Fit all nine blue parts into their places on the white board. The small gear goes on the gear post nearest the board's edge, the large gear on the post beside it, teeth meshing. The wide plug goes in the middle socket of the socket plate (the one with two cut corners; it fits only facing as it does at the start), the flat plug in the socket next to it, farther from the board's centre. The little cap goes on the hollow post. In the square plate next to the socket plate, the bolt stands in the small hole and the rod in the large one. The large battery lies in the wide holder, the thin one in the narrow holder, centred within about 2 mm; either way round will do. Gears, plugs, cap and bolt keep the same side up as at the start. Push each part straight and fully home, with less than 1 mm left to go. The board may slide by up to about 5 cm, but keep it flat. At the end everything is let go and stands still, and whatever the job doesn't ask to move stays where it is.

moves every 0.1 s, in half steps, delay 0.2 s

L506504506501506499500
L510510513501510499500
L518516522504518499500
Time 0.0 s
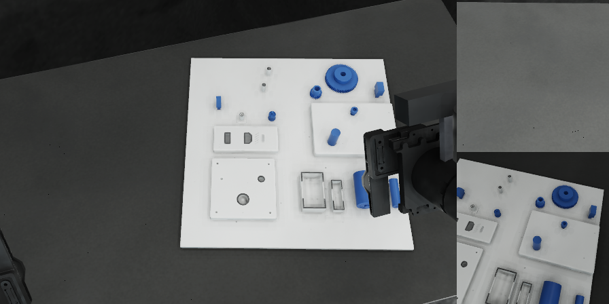C565 R545640307482569570597499525075 L424640274481566573596499526073

L526526527504526499500
L533542535503532497500
L540556539501538496500
L550566546500544494500
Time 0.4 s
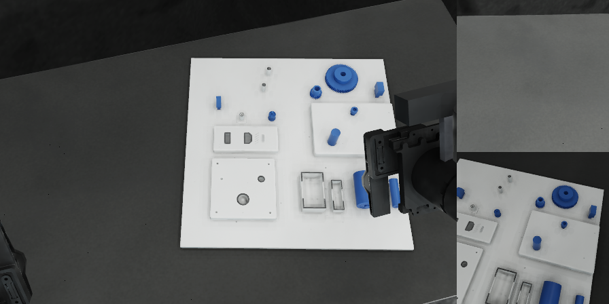C565 R545640307482569570597499525075 L425638277484562577598499521073

L556570552502548493500
L558572555503552494500
L560570553504554493500
L560566553506556494500
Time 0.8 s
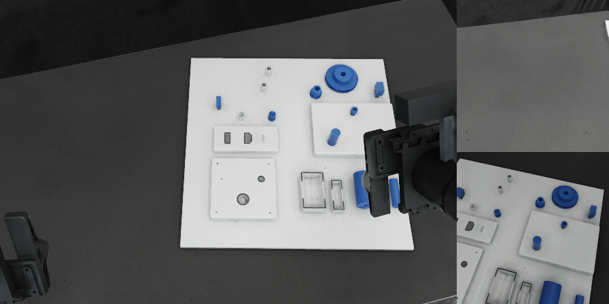C565 R545640307482569570597499525075 L429643284499559580600497504073

L561566552509558494500
L563566551509560494500
L564568546509562494500
R507514502497504500488 L566566545509562494500
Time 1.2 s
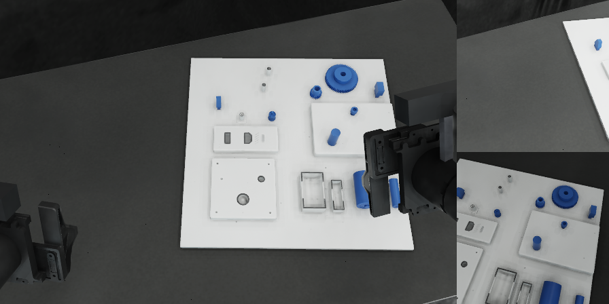C565 R545640307482569570597499525075 L436650293519555581598496480073

R514528503494506500488 L566560545509562494500
R525550503492512500486 L564552546511560495500
R537572503487518498493 L561542552514558495500
R545598501482520498483 L559536549517554495500
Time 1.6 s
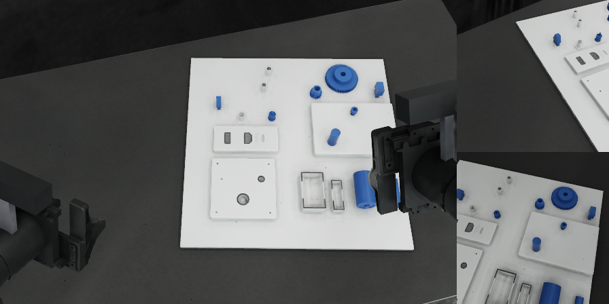C565 R546640307483568571597499524058 L443659300541552575589494455073

R550608499479522498495 L556536546514552495500
R541594502482520498493 L548532532510542496500
R540598503482520498500 L545534526509538494500
R540600503482520498491 L542536521506534494500
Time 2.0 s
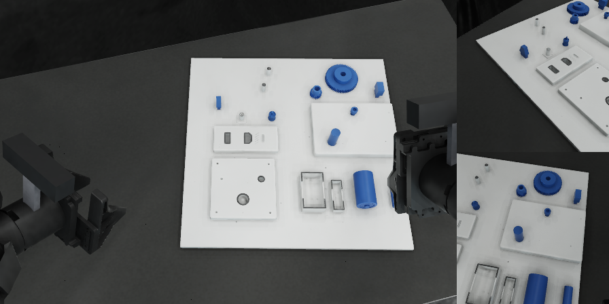C565 R552649308489572569599500516037 L449664309559547566576497435073

R542600501482520498494 L541538519503532494500
R540596498482518498500 L538540516501528496500
R534584498483516497500 L534540509499526496500
R528574498486516497500 L531540503496522496500
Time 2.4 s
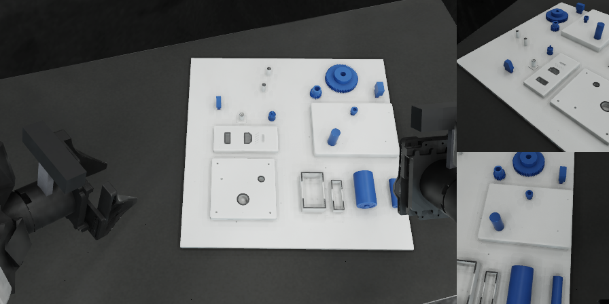C565 R557659309493575566600501509032 L454665314568542560566501425073

R526570495486514497500 L527540499493520496500
R524562491486512497500 L524540491489516494500
R523558489486512497500 L524540488489514494500
R521558488486510497500 L523542486487514493500
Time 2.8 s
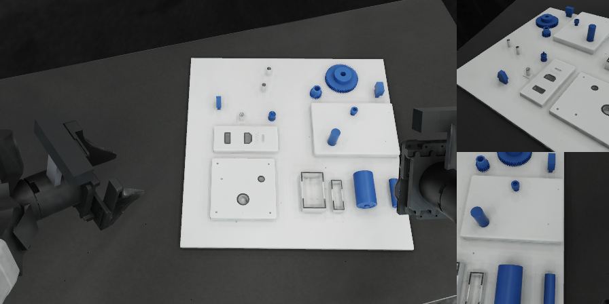C565 R559665310496577564600502504032 L456666318572540557560505420073

R520560486486510497500 L524542488489514494500
R521564485485510495500 L523542489487512496500
R521564485485512495500 L523542489487512496500
R520560486485510495500 L523540489486512494500
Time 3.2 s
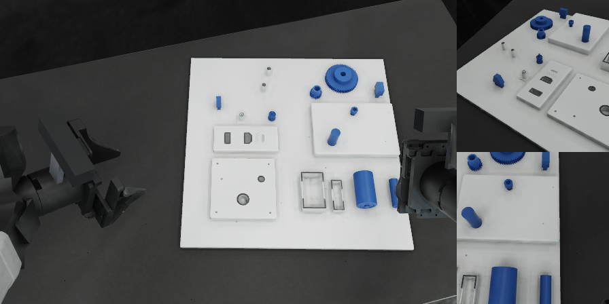C565 R561667311497577564600502502032 L457667319574539554557505418073

R519552485486510497500 L520540486486510494500
R517546483486508497500 L517540483486508494500
R516544482487508496500 L517538480486508494500
R514544480487508496500 L516538482486506494500
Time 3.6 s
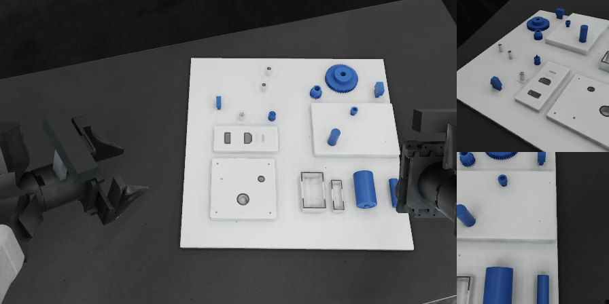C565 R561670312498578563600502501032 L458667320575539553555506417073

R514544480486508497500 L516538482486506494500
R512540480487506498500 L514536483487506496500
R509524486493504498500 L510524487489504497500
R504510493 L506512492
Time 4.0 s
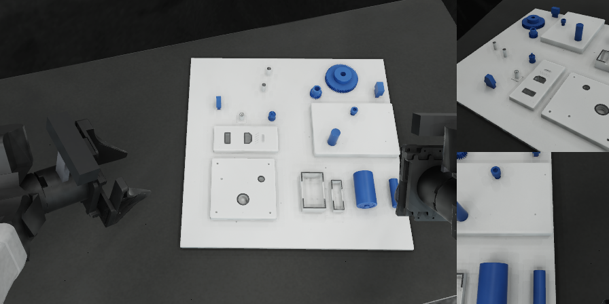C565 R562673311500580560600501499032 L459670319577539550554503416073

hold
R499496501 L499496501
R499496501 L499494504
R499496501 L499494504
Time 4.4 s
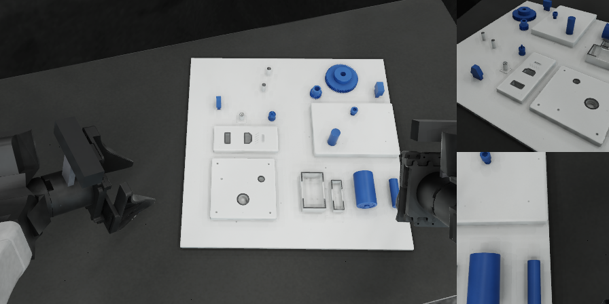C565 R563676309502581558600500497032 L460673317578540547552498415073

R499496501 L497496503
L497496503
L497496503
L497496503
L499496501
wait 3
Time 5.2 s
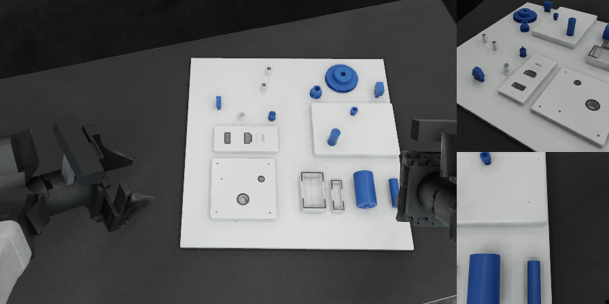C565 R563675309502581558600500497032 L460672317578540548552499415073

R498504510
R500512520
R501522530500498500500
R504534538
R504544544
R503538547500496500500
R502526545504494501500
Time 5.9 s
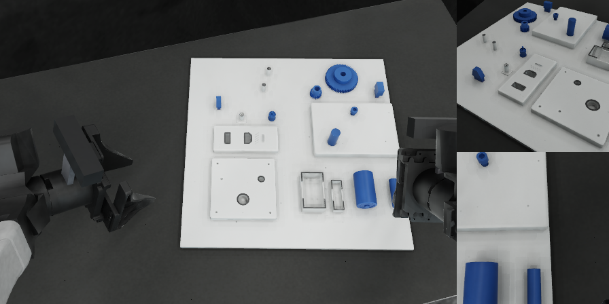C565 R564679312502582558600500496032 L460672317578540548552499415073

R499518542504494501500
R498514541506494500500
R495510535506494500500
R497508531506494500500
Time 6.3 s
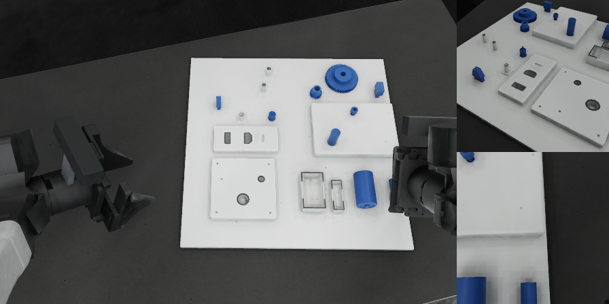C565 R565685316503582557600500495032 L460672317578540548552499415073

R497508528504492501500
R495512524503492500500
R497518520500494500500
R495516515500494500500
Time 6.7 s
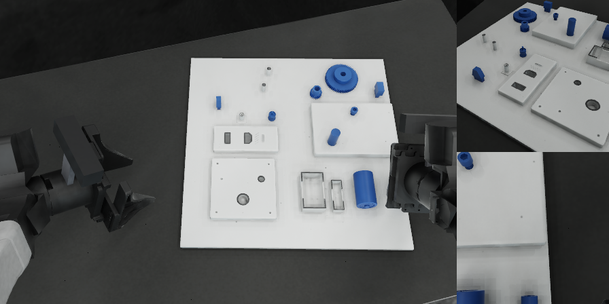C565 R565687318503581558600500495032 L460672317578540548552499415073

R496516513500494500500
R496514510500494500500
R496514507499494501500
R496516504496494501500
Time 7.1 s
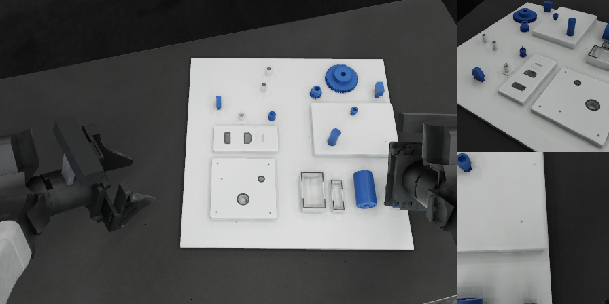C565 R565688320503581559600500495032 L460672317578540548552499415073

R497516500496494501500
R497516500494494500500
R497514500496494501500
R497512500496494501500
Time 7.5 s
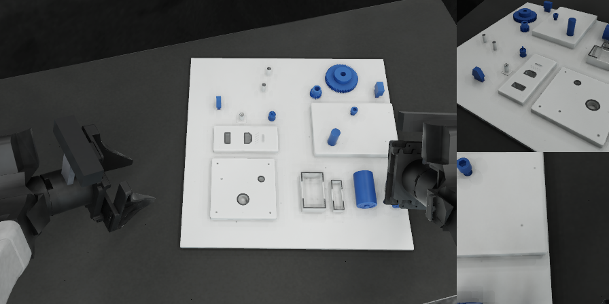C565 R565688320503580560600500495032 L460672317578540548552499415073

R499506501
hold
R499496504
R499496504
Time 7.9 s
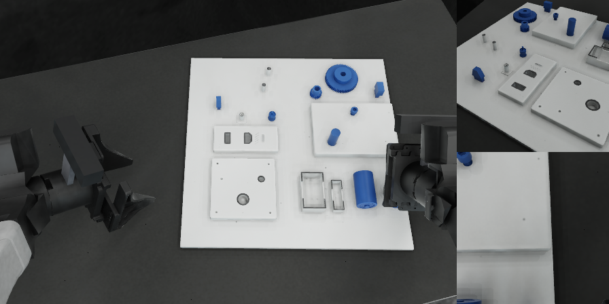C565 R564691320501581558600501498032 L460672317578540548552499415073

R499496504
R499496504
R500496503
R500496503
R500496503
R500496503
R500498503501500499483
R500500500500500500483
R500500500500500500493
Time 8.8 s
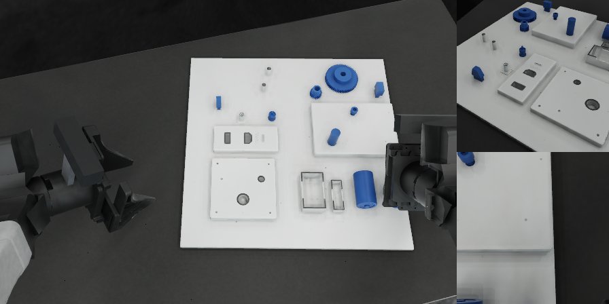C565 R564690320500581558600501498027 L460672317578540547552499415073

hold
R500500500500500500486
R500500500500500500486
R500500500500500500489
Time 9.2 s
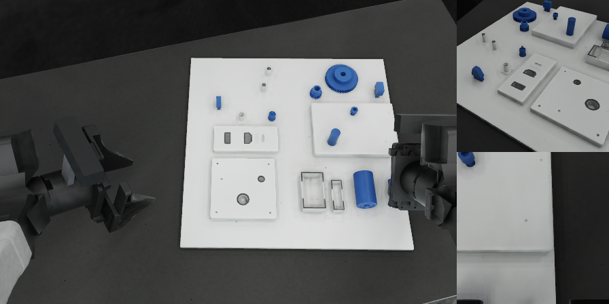C565 R564690320500581558600501498013 L460672317578540547552499415073

R500500500500500500489
R500500500500500500489
R499486504506500500490
R498470507510500499490
R500448511517500500490
R498428516523500500490
R497410517528500500490
R498404516530500502490
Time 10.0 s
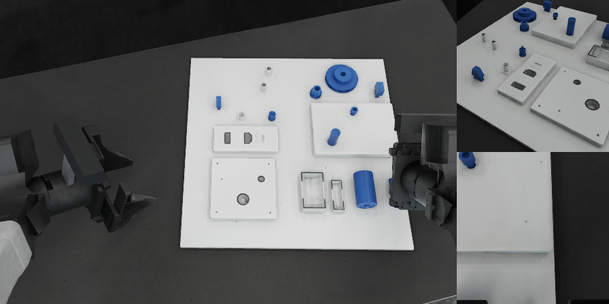C565 R564689320500580559600501498012 L460672317578540547552499415073

R498406513530500502490
R497408508528500500490
R472438500508500500490
R446468491489500500490
